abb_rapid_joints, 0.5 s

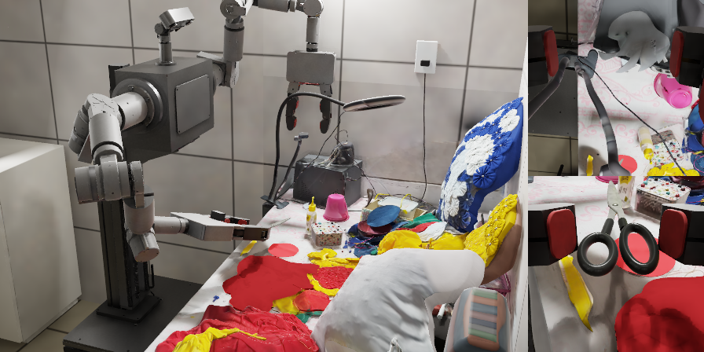R joints -30 41 115 106 -99 -59 -42, 335 -79 88, 45 83 -32, 89 -44 8, 52. L joints -79 108 -79 90 -21 83 -84, 354 436 289, -1 -3 -100, 100 3 -1, 106. Camera 939 -1679 890, -32 88 -34, 94 34 0
T_ROB_R: MoveAbsJ [-30.3,40.8,115.5,105.9,-99.5,-58.6,-42.3], vmax, fine, tool0;
T_ROB_R: g_MoveTo 52.1;
T_ROB_L: MoveAbsJ [-78.7,107.7,-79.2,90.4,-21.1,83.0,-83.9], vmax, fine, tool0;
T_ROB_L: g_MoveTo 106.0;

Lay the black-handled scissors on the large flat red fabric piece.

T_ROB_R: MoveAbsJ [-45.5,24.7,115.0,104.3,-100.8,-79.2,-37.1], vmax, fine, tool0;
T_ROB_R: g_MoveTo 41.8;
